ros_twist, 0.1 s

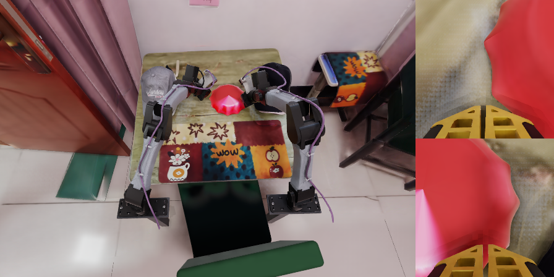R 514 -154 47, 55 28 -78, 47 -88 1, 0. L 593 27 13, 45 -55 -70, -83 -55 -9, 0. Camera -179 30 951, 46 1 -89, -2 -100 -2

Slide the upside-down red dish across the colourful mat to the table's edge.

right_twist: {linear: {x: 0.020, y: 0.021, z: -0.003}, angular: {x: 0.00, y: 0.00, z: 0.00}}
right_gripper: {position: 0.000}
left_twist: {linear: {x: -0.009, y: -0.030, z: -0.005}, angular: {x: -0.01, y: -0.01, z: 0.04}}
left_gripper: {position: 0.000}
